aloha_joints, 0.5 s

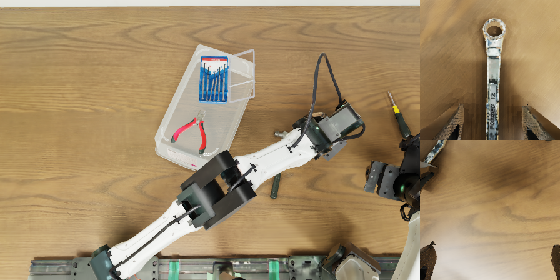R joints -38 57 42 -50 -12 -24, 201 -368 135, 44 -10 -89, -21 -98 0, 91. L joints -60 150 126 -32 -5 -8, 340 -279 17, 36 -41 -83, -76 -65 -1, 46. Camera 26 35 898, 32 -1 -95, -1 -100 0
[-1.047, 2.620, 2.203, -0.563, -0.092, -0.141, 0.49, -0.660, 0.996, 0.734, -0.869, -0.209, -0.420, 0.97]

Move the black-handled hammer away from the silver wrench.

[-1.051, 2.519, 2.218, -0.713, -0.123, -0.219, 0.39, -0.660, 0.996, 0.734, -0.869, -0.209, -0.420, 0.98]
